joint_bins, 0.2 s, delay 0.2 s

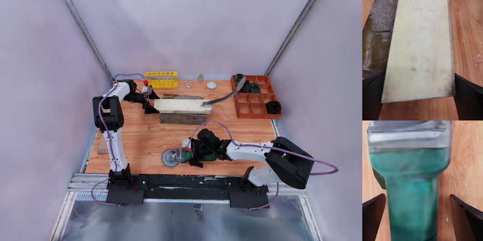R joints 53 82 28 5 -26 -27, 140 -25 33, 0 74 -67, 100 0 0, 87. L joints 3 130 103 -72 73 99, 424 171 117, -1 -96 -29, -100 0 1, 85. Camera -116 13 857, 51 2 -86, 2 -100 -2

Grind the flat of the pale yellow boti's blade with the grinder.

128 128 128 128 128 128 255 128 128 128 128 128 128 127
